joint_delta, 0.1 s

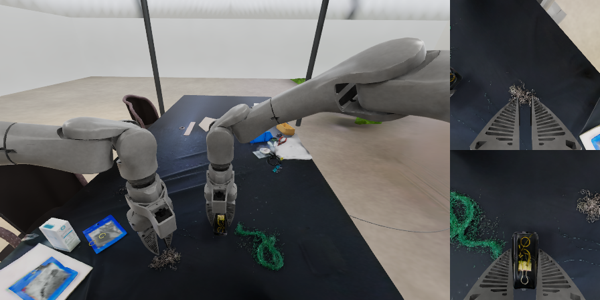R joints 34 -12 -124 -87 6 18 59, 314 20 51, 1 0 -100, 5 100 0, 49. L joints -31 71 115 -143 5 23 -77, 200 189 93, 0 0 -100, -66 75 0, 22. Base. Camera -118 22 589, 87 -3 -50, -3 -100 1

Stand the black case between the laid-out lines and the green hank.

R495506501507500500501493 L500500500500500500500499 B500500500
